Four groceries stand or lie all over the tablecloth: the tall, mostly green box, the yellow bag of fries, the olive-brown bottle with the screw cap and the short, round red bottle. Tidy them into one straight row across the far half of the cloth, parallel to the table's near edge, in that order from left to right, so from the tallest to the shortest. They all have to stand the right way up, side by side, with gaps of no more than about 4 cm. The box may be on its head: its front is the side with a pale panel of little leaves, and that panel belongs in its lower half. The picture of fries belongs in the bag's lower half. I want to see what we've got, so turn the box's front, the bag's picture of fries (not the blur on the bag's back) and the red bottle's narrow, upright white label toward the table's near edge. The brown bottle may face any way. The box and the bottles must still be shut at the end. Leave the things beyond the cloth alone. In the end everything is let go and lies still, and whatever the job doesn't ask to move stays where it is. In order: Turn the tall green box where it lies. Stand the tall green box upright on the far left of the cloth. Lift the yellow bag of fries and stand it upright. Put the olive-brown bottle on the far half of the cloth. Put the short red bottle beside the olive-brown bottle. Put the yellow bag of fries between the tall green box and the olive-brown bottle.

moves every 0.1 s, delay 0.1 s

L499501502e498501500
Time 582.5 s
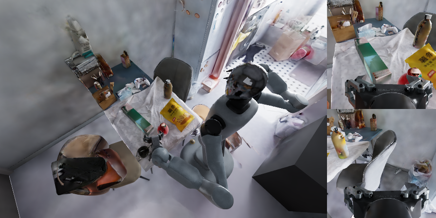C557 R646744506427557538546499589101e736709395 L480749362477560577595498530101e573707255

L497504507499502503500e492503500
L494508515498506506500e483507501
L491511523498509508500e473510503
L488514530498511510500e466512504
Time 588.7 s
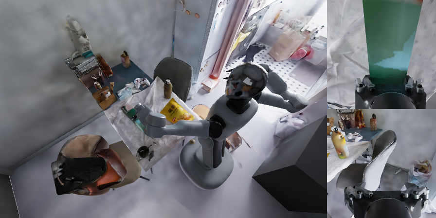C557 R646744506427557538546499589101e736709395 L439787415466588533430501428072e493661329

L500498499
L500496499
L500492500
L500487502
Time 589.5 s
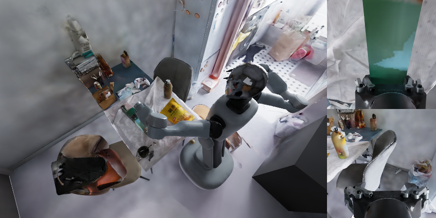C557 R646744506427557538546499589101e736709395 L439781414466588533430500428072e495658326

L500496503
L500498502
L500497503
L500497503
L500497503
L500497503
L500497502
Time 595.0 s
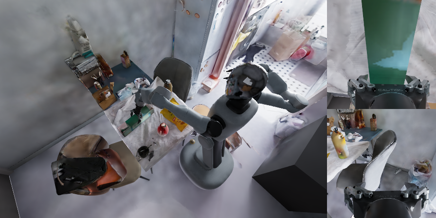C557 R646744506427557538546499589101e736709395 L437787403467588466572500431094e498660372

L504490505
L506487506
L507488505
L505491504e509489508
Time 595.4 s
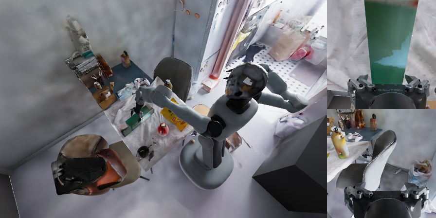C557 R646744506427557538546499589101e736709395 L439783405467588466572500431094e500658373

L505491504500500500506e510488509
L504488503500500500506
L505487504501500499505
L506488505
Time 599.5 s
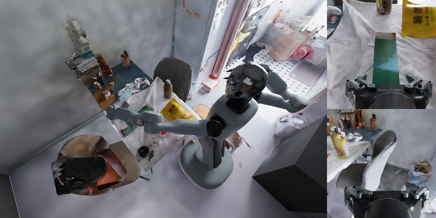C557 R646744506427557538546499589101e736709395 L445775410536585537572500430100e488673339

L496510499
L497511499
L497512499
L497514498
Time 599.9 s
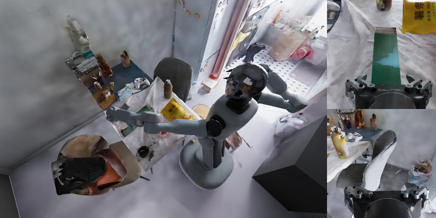C557 R646744506427557538546499589101e736709395 L444779409536585537572500430100e487676340

L497513499
L498508500
L498507500
L498508500
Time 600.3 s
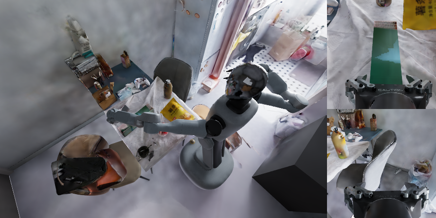C557 R646744506427557538546499589101e736709395 L443784408536585537572500430100e487679342

L498510499
L498507500
L498505500
L499502501500500500460
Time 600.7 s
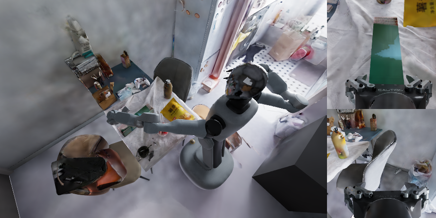C557 R646744506427557538546499589101e736709395 L442787408536585537572500431100e486681343

L499501501500500499460
L500500501500500499460
L500501500499500500460
L500501499499500500460
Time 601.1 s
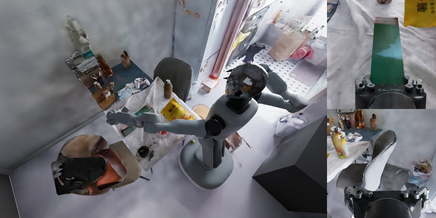C557 R646744506427557538546499589101e736709395 L442787408537585538572500431072e486682343

L500501499500500500460
L501499499
L501496499
L501492499
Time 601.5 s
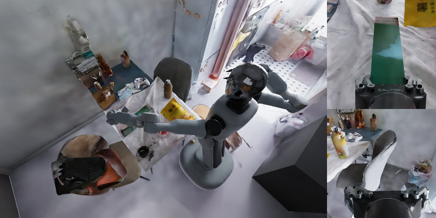C557 R646744506427557538546499589101e736709395 L442787408537585537572499431072e486681343

L499487501
L498483503
L499482502
L499484501
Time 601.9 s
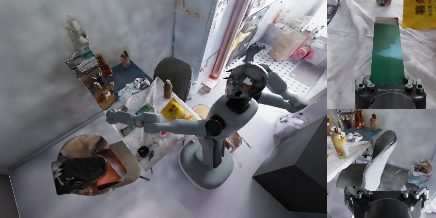C557 R646744506427557538546499589101e736709395 L442782408537585537572499431072e487680342

L499491501
L499496502
L500497502
L500497502
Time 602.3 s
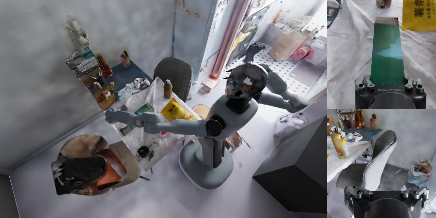C557 R646744506427557538546499589101e736709395 L442781407537585537572499431072e487678341

L499497502
L498497502
L498497502
L499497502
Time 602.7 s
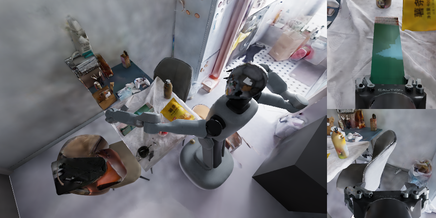C557 R646744506427557538546499589101e736709395 L442780408537585537572499431072e487678341

L500498501
hold
hold
hold
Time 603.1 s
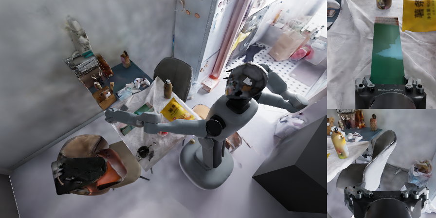C557 R646744506427557538546499589101e736709395 L442780408537585537572499431072e487675342

hold
L499494503497501502490e502493504
L493477507489503509490e506475513
L483450512481505518490e514454522
L473424512477505526490e523439525
L466409504477502531490e530436520
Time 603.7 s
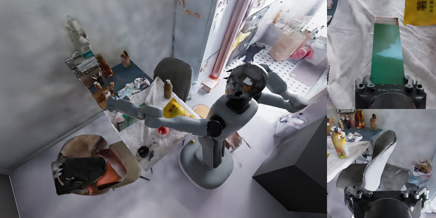C557 R646744506427557538546499589101e736709395 L435762410516598513569499428072e492663347

L466411497481499531490e531444512
L478438495489498521490e523464506
L493476496495499508490e510486502
L498499494
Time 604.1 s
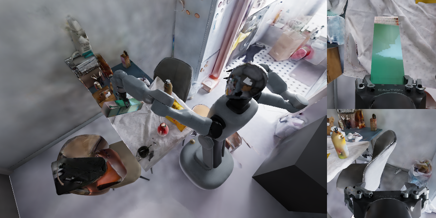C557 R646744506427557538546499589101e736709395 L425735410485599496569508428072e501646351

L499502497
L499500498
L499500498
L499500499
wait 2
L498503497496500502490e501500504
L496511491487499507490e502501518
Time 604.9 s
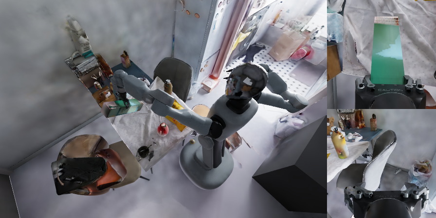C557 R646744506427557538546499589101e736709395 L425736409485599494570507429072e501646353

L494519488477499513490e505502534
L493521489470502519490e509505548
L490515495469505524490e512509554
L490506506471508527490e514512554
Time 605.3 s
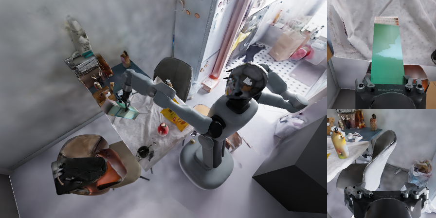C557 R646744506427557538546499589101e736709395 L421742404463585463569499428072e504648367

L493501516476510526490e515515550
L497499520482510521490e514514539
L498499515489508513490e509510524
L499500505496503505490e504504509
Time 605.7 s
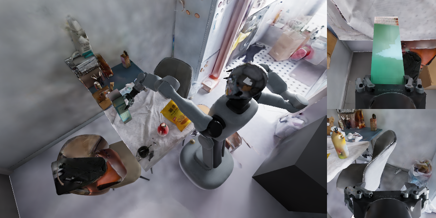C557 R646744506427557538546499589101e736709395 L418742412432551448559498419071e509653385

hold
L499499497
L499499498
L499499499
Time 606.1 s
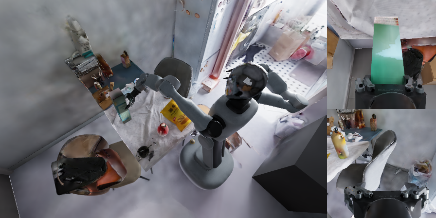C557 R646744506427557538546499589101e736709395 L418742411431551448559498419071e510654387

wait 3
L499505500
L499511500
L500517499
L500515500
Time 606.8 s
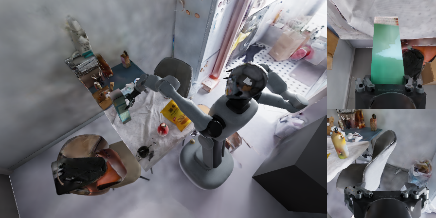C557 R646744506427557538546499589101e736709395 L417745411431550448559498419071e509656387

L500514500
L500515501
L501514500
L501510500e502504506
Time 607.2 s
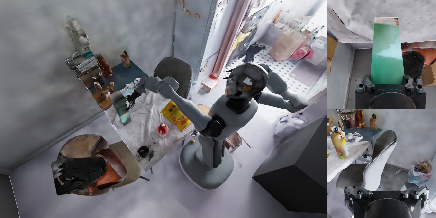C557 R646744506427557538546499589101e736709395 L417750411431550448559498419071e508659389

L501507501e503502506
L500504501
L501503500
L501502500500500500524
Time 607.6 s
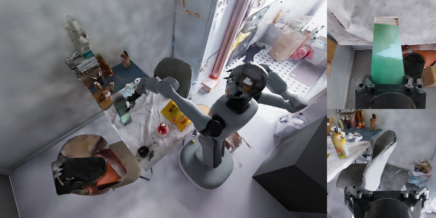C557 R646744506427557538546499589101e736709395 L417752411431550448559498419071e509659390

L501502500499500500524
L501502500499500500521
L502504499500500499507
L502504499
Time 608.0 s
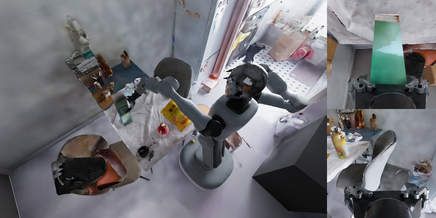C557 R646744506427557538546499589101e736709395 L417752412430550448559499419094e509660390

L502503499
hold
hold
L504497504
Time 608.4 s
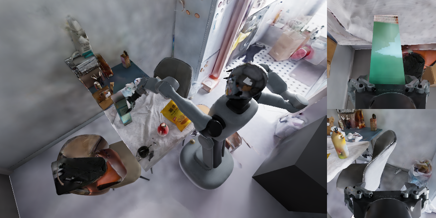C557 R646744506427557538546499589101e736709395 L417752411431550448559498419094e509659390

L508494507
L511492509
L508494505
L507495505
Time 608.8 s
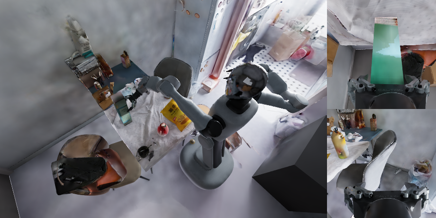C557 R646744506427557538546499589101e736709395 L421750414431550448559498419094e510658391

L508495505
L508494506
L507494505
L506495504
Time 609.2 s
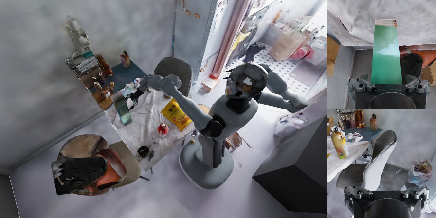C557 R646744506427557538546499589101e736709395 L423748416431550448559498419094e512657392

L506496505
L505496504
L505496503
L504496502
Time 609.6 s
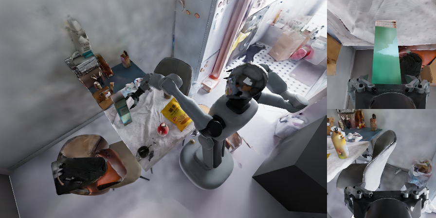C557 R646744506427557538546499589101e736709395 L425747417431550448559498419094e513656393

L504497502
L504497503e506497505
L504497503e506497505
L502496503
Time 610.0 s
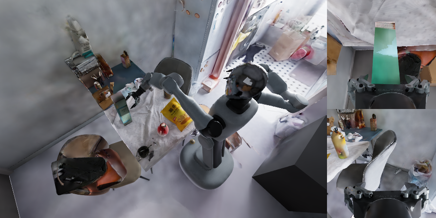C557 R646744506427557538546499589101e736709395 L427746419431550448559498419094e515655394

L502497501
L503497501
L503496501
L503497502
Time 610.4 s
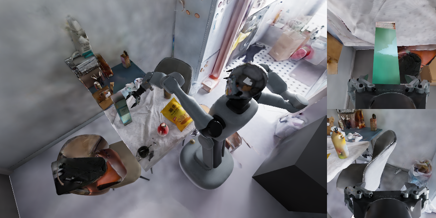C557 R646744506427557538546499589101e736709395 L428745419431550448559498419094e516654394

L503497503
L504497503
L503497502
L501498501
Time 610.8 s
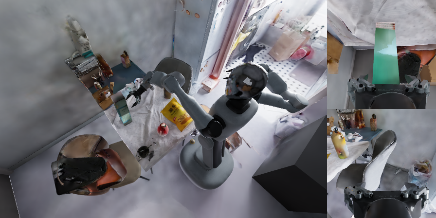C557 R646744506427557538546499589101e736709395 L429744420431550448559498419094e517653395

hold
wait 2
R497500500e500499503
R489500499498498502500e502498510
R476500497495494504500e503495522
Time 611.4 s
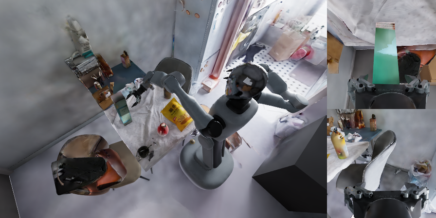C557 R645744506427556538546500589101e736709396 L429744420431550448559498419094e517653395

R466501497493492506500e504492533
R457502495491491507500e503490541
R450504492488490507500e501488549
R444505488486489508500e498486557
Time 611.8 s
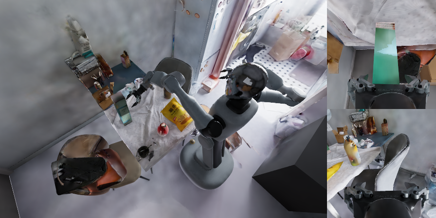C557 R627743503417551520532516593101e737705413 L429744420431550448559498419094e517653395

R440507484483488507500e492485563
R439510480481488506500e486485568
R438512477480488504500e479484570
R438516473479489502500e472484570
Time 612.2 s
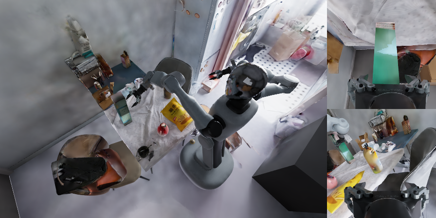C557 R601745495410544492513543589101e731699440 L429744420431550448559498419094e517653395

R439519470478490500500e464486570
R442523467477490498500e457487566
R446526465478491496500e451489562
R449529464479493494500e447492556
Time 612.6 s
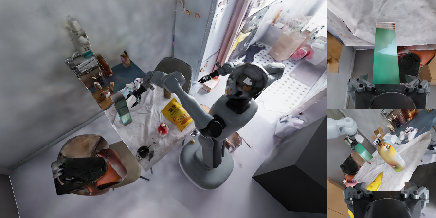C557 R576753482414537466502570571101e715694466 L429744420431550448559498419094e517653395

R454530464481494492500e443491549
R459531464483494491500e441493543
R464532465485495490500e442496535
R470532467487496490500e445497528
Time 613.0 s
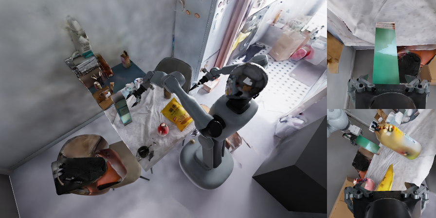C557 R559762468420536451506585553101e695691483 L429744420431550448559498419094e517653395

R475530469490496490500e450498522
R481528474492497491500e456500516
R486522478494498493500e464500511
R491518485496499494500e474500507
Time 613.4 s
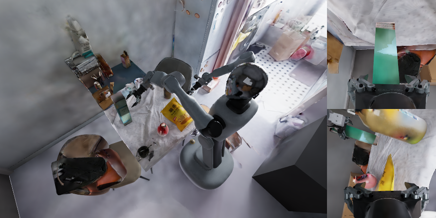C557 R549773456427537442514590540101e676690492 L429744420431550448559498419094e517653395

R494511491498499496500e484501504
R498506497e493501502
R500502500
hold
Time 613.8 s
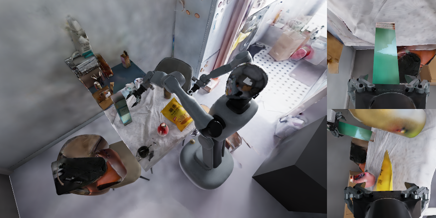C557 R547776453430539440518591538101e670690494 L429744420431550448559498419094e517653395

hold
hold
R500501501500500500475
R500501500500500500475
R500500500500500500482
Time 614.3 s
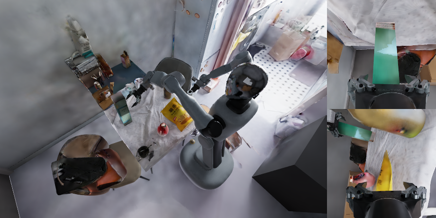C557 R547776453430539441518591538081e670690494 L429744420431550448559498419094e517653395

R501500499500500500495
hold
hold
hold
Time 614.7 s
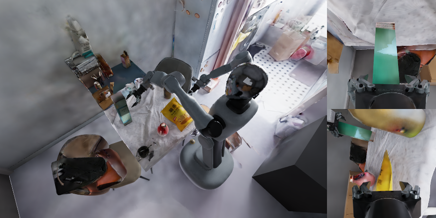C557 R547777453430539440518591538077e669691494 L429744420431550448559498419094e517653395

R496502497
R491505493
R489506489
R490505491
R490505492499500500500e484499503
